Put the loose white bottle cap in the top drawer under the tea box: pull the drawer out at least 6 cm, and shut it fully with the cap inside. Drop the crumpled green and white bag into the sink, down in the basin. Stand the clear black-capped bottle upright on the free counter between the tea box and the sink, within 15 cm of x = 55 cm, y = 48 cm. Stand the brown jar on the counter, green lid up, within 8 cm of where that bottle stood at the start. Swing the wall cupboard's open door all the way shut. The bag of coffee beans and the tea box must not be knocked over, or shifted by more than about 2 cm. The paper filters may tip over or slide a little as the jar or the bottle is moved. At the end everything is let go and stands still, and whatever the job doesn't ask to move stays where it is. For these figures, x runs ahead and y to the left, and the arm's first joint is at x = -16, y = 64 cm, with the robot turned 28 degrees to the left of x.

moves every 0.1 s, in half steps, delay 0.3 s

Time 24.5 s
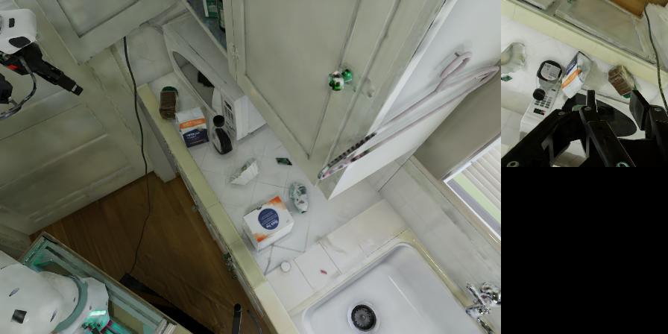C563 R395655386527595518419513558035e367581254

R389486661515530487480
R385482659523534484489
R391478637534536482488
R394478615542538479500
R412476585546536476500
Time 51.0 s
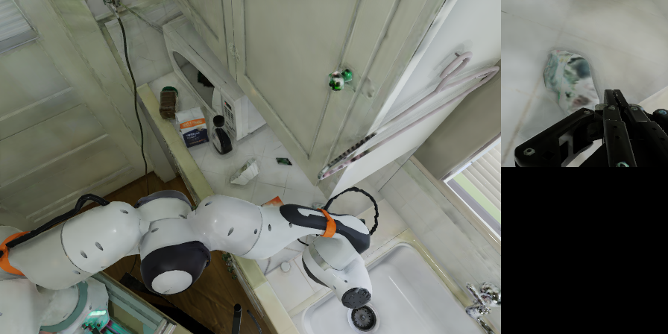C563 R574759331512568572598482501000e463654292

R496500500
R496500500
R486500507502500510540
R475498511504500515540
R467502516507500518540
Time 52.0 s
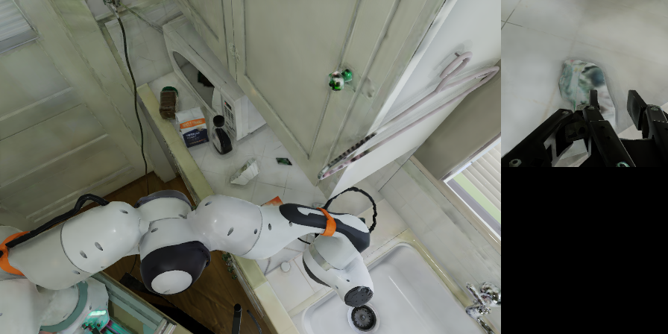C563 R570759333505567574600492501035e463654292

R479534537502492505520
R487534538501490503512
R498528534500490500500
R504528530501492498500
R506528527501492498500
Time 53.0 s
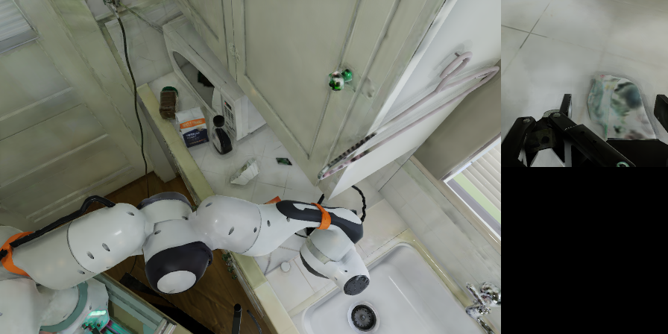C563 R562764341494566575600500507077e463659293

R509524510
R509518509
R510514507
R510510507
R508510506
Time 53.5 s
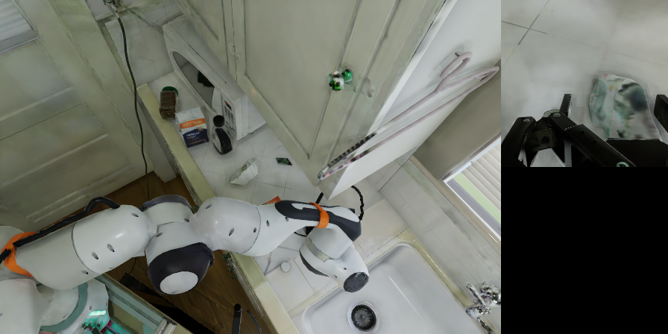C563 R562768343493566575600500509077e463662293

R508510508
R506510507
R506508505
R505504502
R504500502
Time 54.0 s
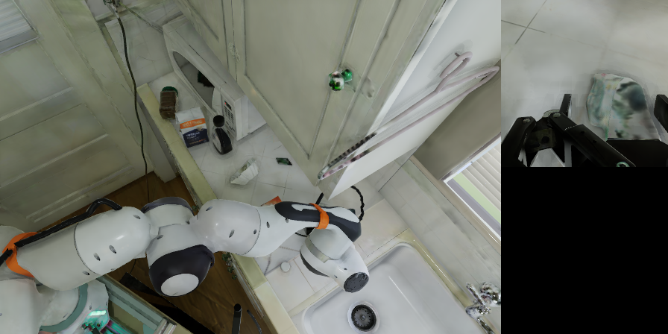C563 R563768343493566575600500509077e463664292

hold
hold
hold
hold
hold
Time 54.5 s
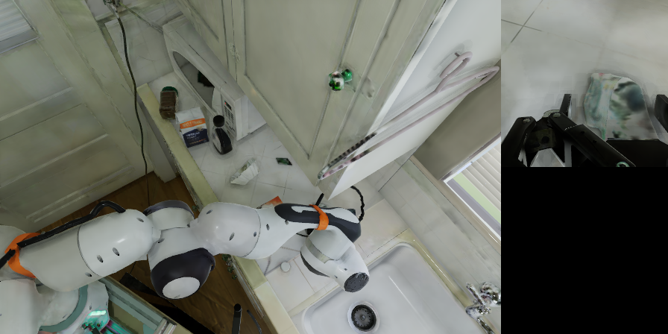C563 R563769344493565576600499509077e463667291

R497500503
R498502505
R497504507
R497504507
R498504505
R498504504
R499504502498500499460
R499504502498500499460
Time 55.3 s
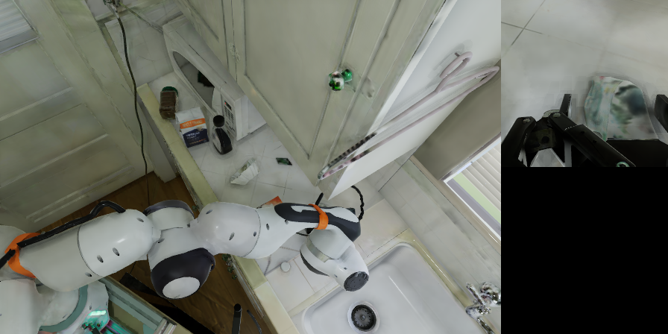C563 R563769345493565576600500509077e463667291

R499504502498500499460
R499504502498500499460
R500504500498500499460
R500504500498500499460
R501504498498502499460
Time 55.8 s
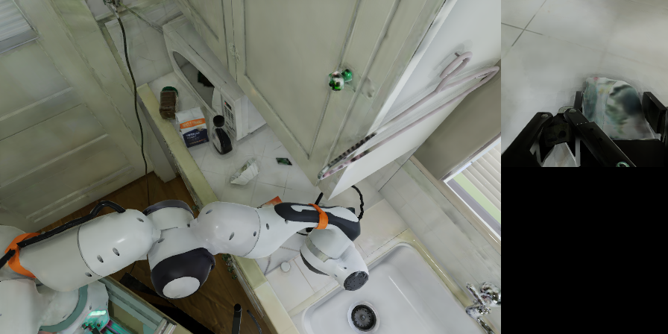C563 R563769345493565576600500509057e463667291

R501504498
R501504498
R499504497
R498504499
R499504497
R499504497
R497504497
R497504497
R497504497
R497504497
R497504497
R497504497
R505504494500508500490
R513502490500514500490
R530500483500532500490
R542498475500546500490
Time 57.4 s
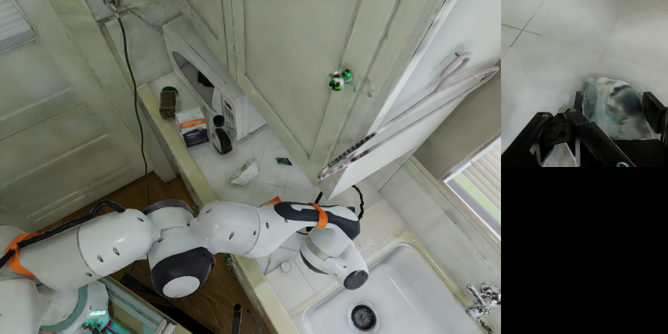C563 R563769346493565576600500509057e463666292

R549498463500560500490
R549496454500566500490
R542496440499572502490
R533496427501572503490
R500500500500500500490
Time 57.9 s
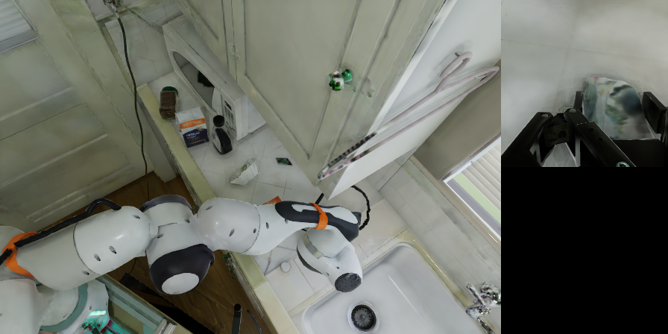C563 R571769343508566575600499491057e463664293

R500500500500500500490
R490500509500490500490
R495500506
R496500505
R496500505
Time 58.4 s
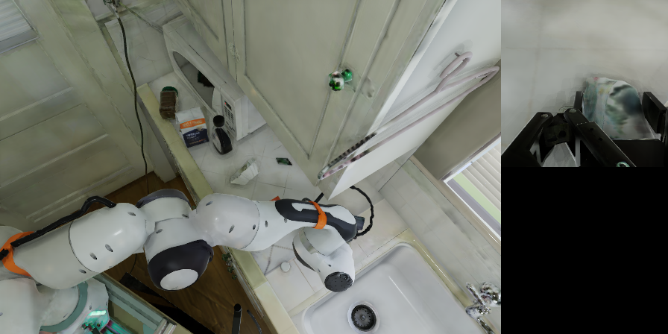C563 R576769340521567571597497474057e462661295

R496496505
R496494505
R496492505
R497490503
R497490503
R497492503
R497492503
R497490503
R497492503
R497492503
R497492501
R500490500
R501490498
R503492499
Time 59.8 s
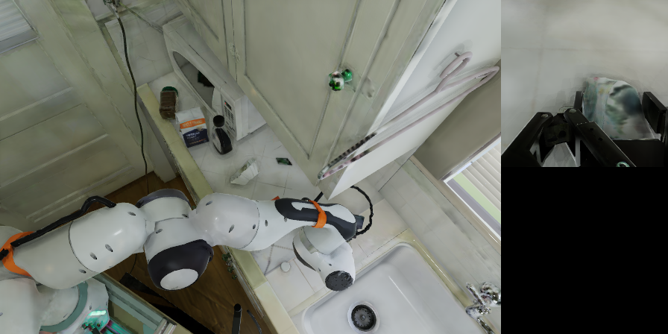C563 R576769341520567571597497475057e462661295

R503492499
R502496501
hold
hold
hold
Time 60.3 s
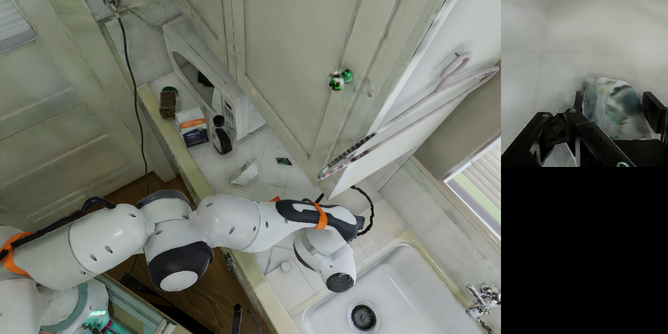C563 R576768341520566572597498476057e463660294

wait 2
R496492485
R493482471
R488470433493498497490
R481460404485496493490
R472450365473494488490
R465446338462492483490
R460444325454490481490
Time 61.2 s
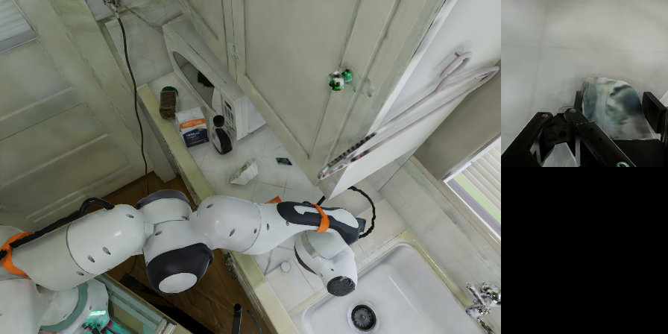C563 R576766336521567571597495477057e463657293

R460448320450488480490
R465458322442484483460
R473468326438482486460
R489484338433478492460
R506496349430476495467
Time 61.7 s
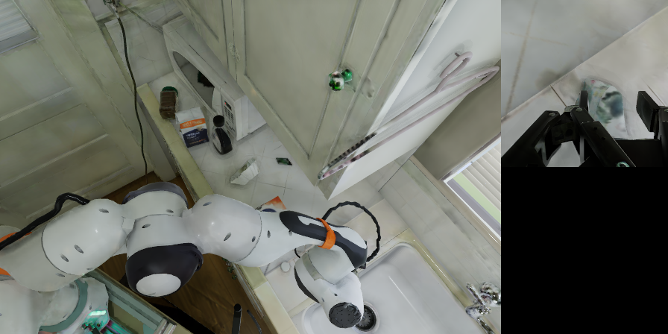C563 R574758306524579556597479488044e462642291

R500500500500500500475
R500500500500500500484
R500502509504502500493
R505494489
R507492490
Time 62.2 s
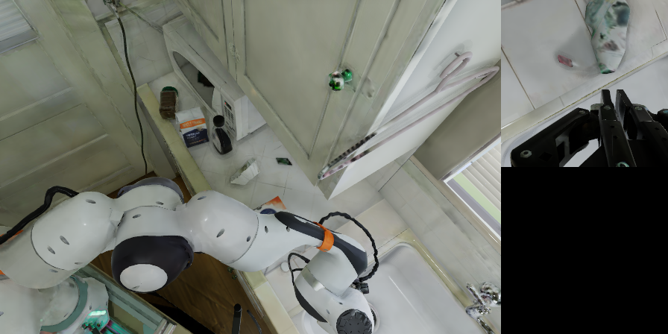C563 R571755284521591536597476506004e460636291

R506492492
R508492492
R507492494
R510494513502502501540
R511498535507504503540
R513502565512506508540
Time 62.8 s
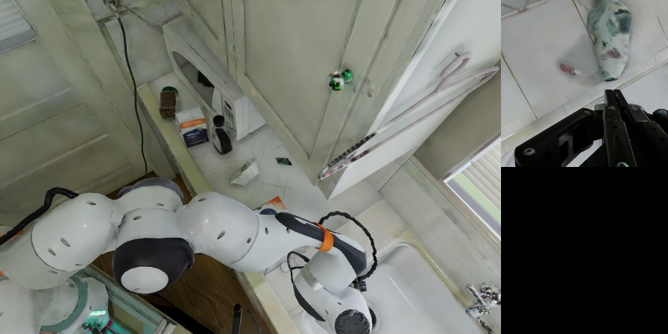C563 R571756285520591537597476505000e460636291

R516508588517508510540
R518512591519508511540
R521518595518510513524
R524524594520510513515
R526526590520510513506
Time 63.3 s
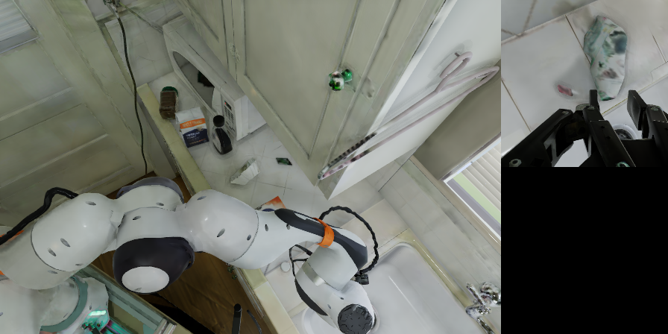C563 R571755293518589542598478503035e460636291

R527532587518510513491
R527534578519510511491
R526534570517510510494
R524530554514508508500
R521534540511508505500
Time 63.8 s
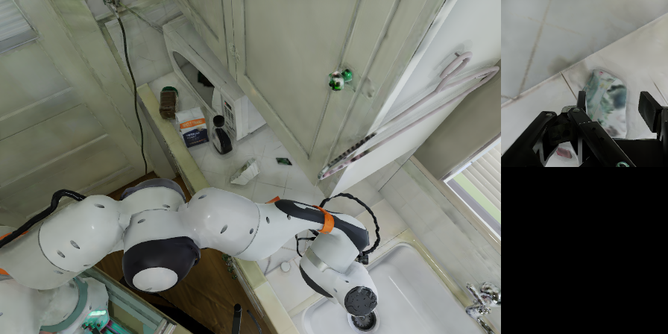C563 R573756309514585550599485498048e461641292

R519536530509508504500
R517538525507506503500
R517536521507506503500
R517534521508506501500
R516532518506506501500
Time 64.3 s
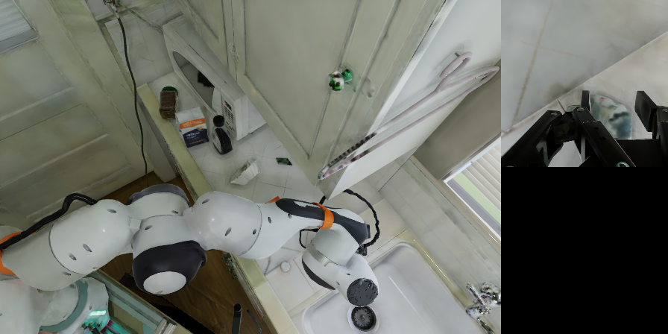C563 R574760316512584554599489496045e462647292

R514532517506506501500
R515532515506508501500
R515526515506508501500
R516522514506508501500
R517516512506508501500
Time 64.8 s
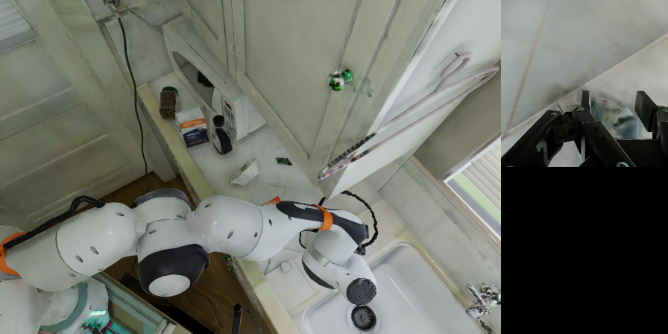C563 R574764318511583554599489497045e463651291

R517512512504508500500
R516512514504508500500
R514512513504508500500
R513514510504506500500
R510512507
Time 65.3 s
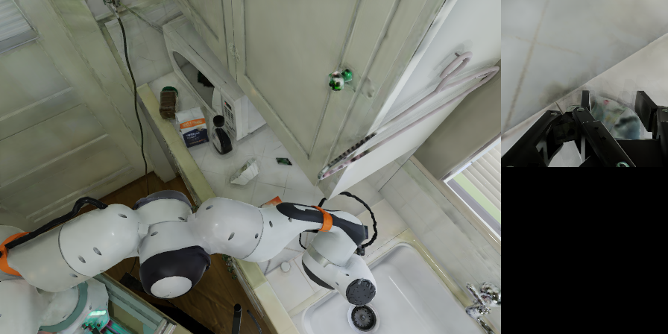C563 R574766318511583555599490496045e463653291

R508508501
R504502500
R504498500
R502496501
R500496500
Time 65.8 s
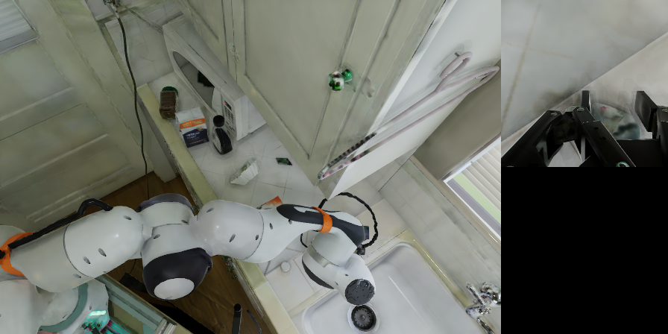C563 R576768319512582556599490493045e464656290

hold
R496500498
R496500498
R496500498
R496500498
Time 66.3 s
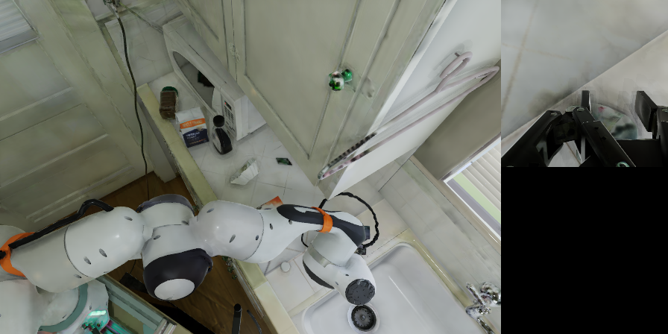C563 R577768320513582556599490493045e464656290

R496500498
R496500498
R496500498
R496500498
R496500498
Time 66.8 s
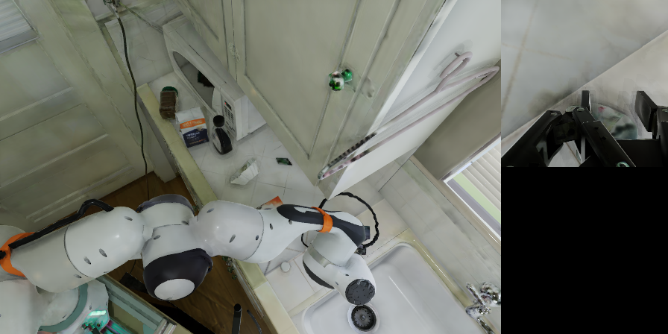C563 R577768320513582556599490493045e464656290

R496500498
R497500488496500500500
R496498479493500501500
R497498468488498501500
R496496459486498502500
R498496451481496503500
R499494447479494502500
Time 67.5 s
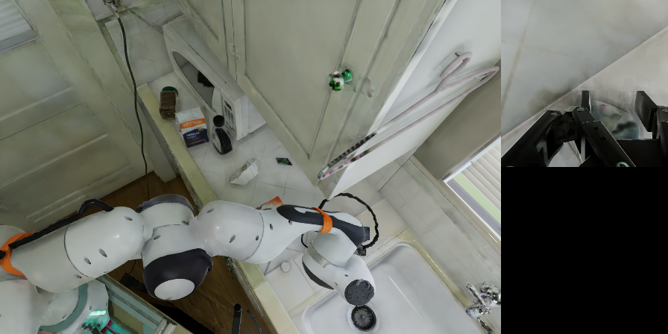C563 R577768318513582555599489492045e464656290

R501494444476490500500
R503494444472488499500
R507494444470486498500
R510492448470486498500
R516494448469486495500
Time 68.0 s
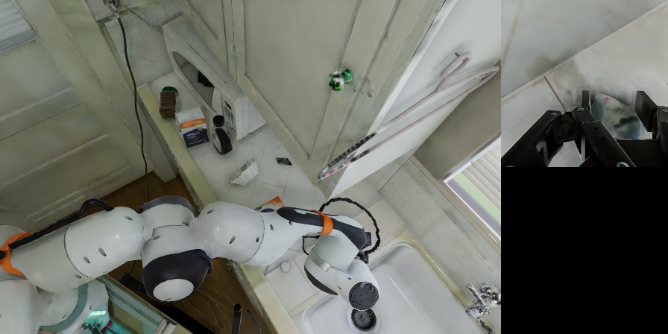C563 R577769310512587548599488496045e464656289

R519494447470486493500
R524498445470486493500
R524500445470486493500
R520502461476488494500
R520506465478490495500
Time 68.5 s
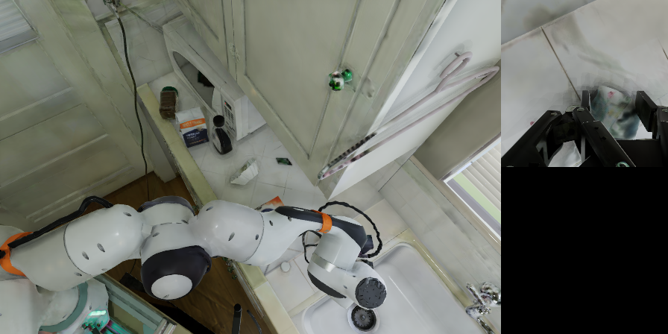C563 R579768300512593535599486504045e464655290

R520508470478488495500
R520508470479488493500
R518506473481490494500
R517506477483490495500
R516504479484490497500
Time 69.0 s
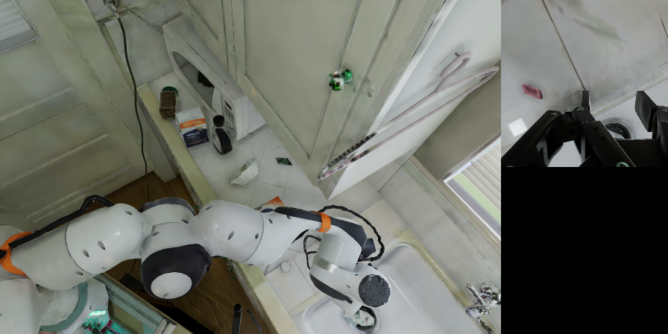C563 R581767292514596525598484509045e464656290

R516504479484490497500
R518504480485490495500
R516504483486490496500
R514504489488490497500
R511504494490490498500
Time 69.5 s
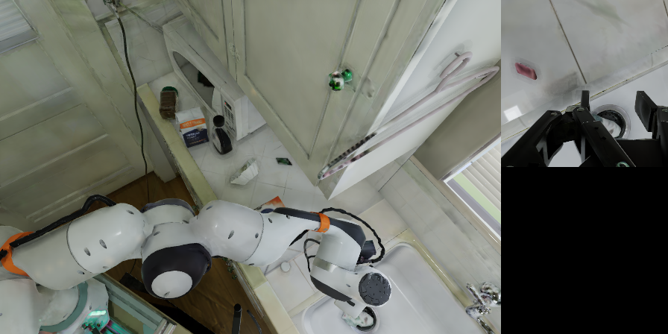C563 R583767288515597520598482512045e464657290

R511504496490492498500
R510504498490492498500
R508504497492492499500
R507504499494494499500
R504504500496496500500
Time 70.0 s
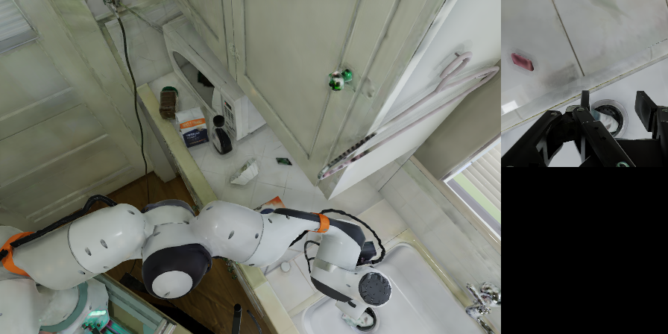C563 R584767286516597518597481514045e464658290

hold
hold
hold
R498496499
R497496501
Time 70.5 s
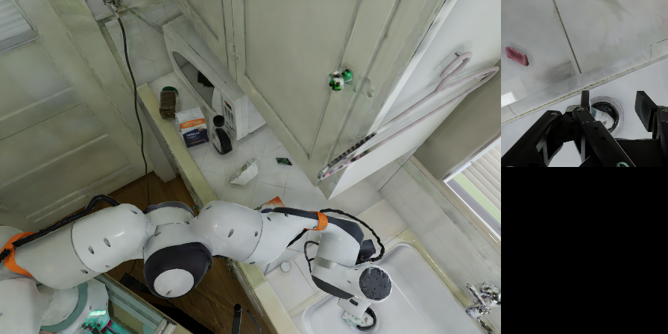C563 R585768286517597515597481518045e464660290

R497496501
R495498502
R496498500
hold
hold
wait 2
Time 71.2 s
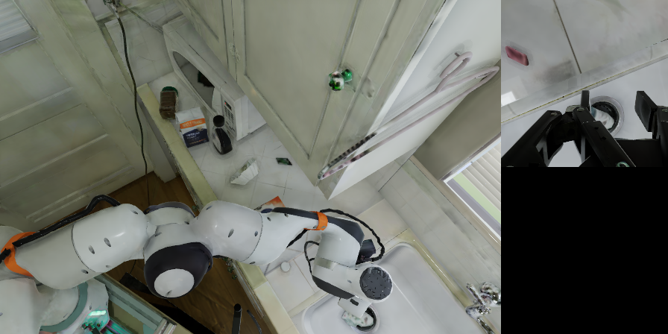C563 R585768286516598515597481518045e464660290

hold
hold
R499496502
R499496502
hold
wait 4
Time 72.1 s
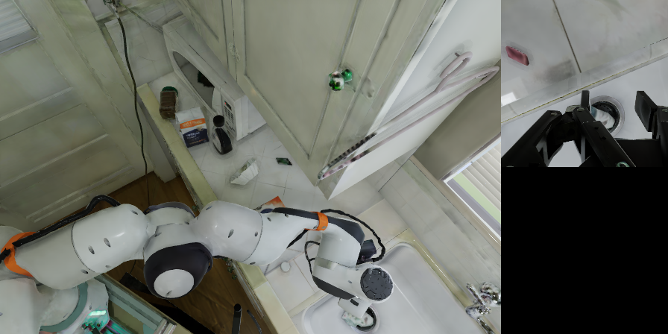C563 R585768286516598515597481517045e464659290

hold
R494484499
R489468495
R466446493
R442432492497500501500
R397440496494498504500
R361454497490498507500
R327470495488500508500
R304480492485500509500
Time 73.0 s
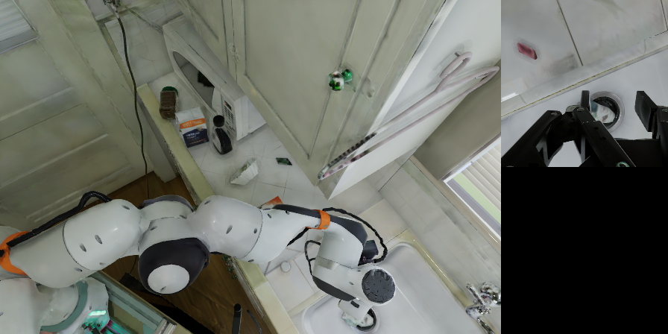C563 R582761285515598515597482516045e462652292

R293480487483500508500
R289476483484500506500
R292470480484500506500
R295466479487500505500
R300464477487500505500
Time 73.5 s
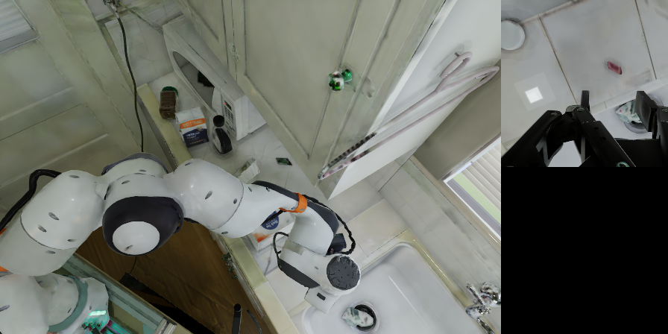C563 R555758286508599509598490516045e452631305

R305464477487500505500
R309468481488494503500
R315472488488488501500
R328484498494474499500
R340494505498460499500
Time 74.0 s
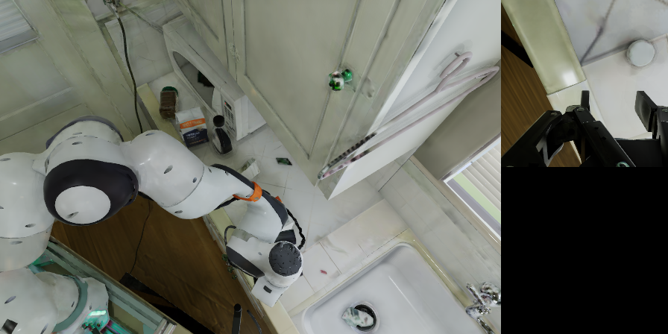C563 R518757286501600502599499516045e437613311

R371506515504446495500
R398516522510440493500
R426522524512436492500
R445524521512434492500
R455528517513434490500
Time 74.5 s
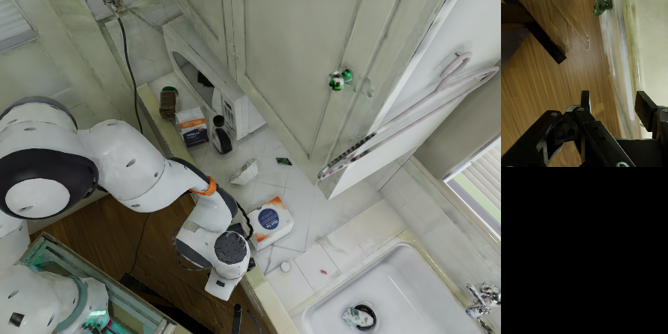C563 R486759290495600499593505537045e426602310

R458530516513434490500
R460534515509434491500
R462538512504432491500
R470546509495432487500
R476556505488434484500
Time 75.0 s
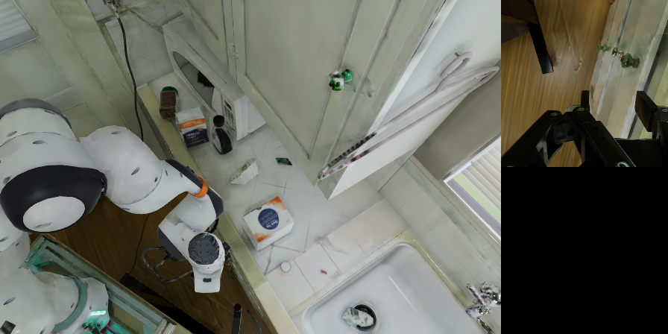C563 R471766299493599508568498573045e428601306

R489562500478436479500
R503568497473436477500
R517568492464438473505
R525568489459440469505
R533566484456442467505
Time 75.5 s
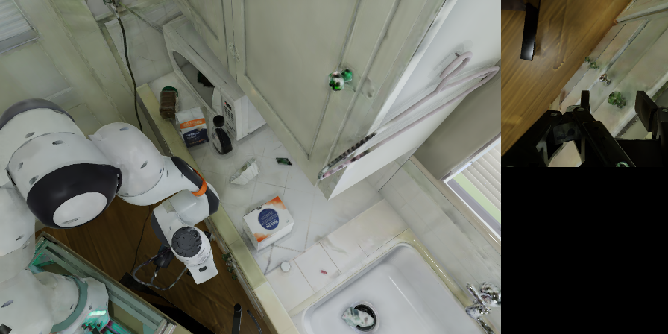C563 R463771306496599510534493594045e430604308

R539562480453442464500
R544560480454442462500
R548558482454442460500
R551556483456440461505
R557554486457440459505
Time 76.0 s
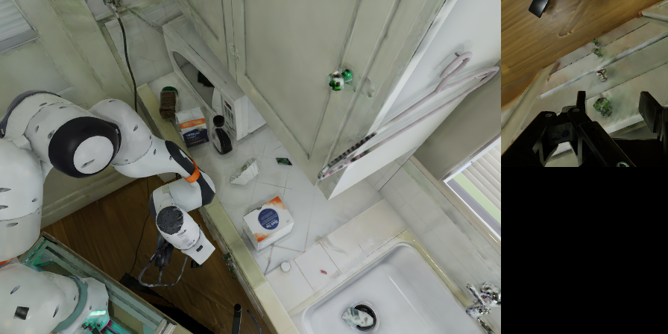C563 R461781311509599496497504600052e420618330

R561548486461444461505
R565542487464448462500
R563530486472460465500
R562518488478468471500
R560504489484480477500
